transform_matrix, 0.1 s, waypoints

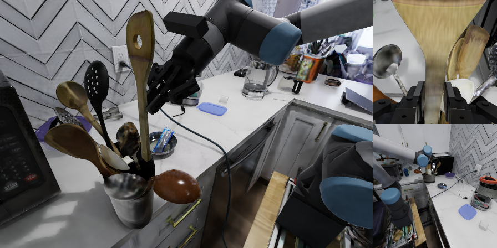R 348 380 305, 5 80 -60, 100 -3 4, 19. Camera 76 576 463, 56 -63 -53, -72 -69 6
matrix: -0.013 0.999 0.052 0.348 0.601 -0.034 0.799 0.380 0.799 0.042 -0.600 0.305; gripper: 0.019

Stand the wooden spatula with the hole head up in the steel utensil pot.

matrix: -0.012 0.998 0.056 0.348 0.608 -0.038 0.793 0.381 0.794 0.043 -0.607 0.243; gripper: 0.000
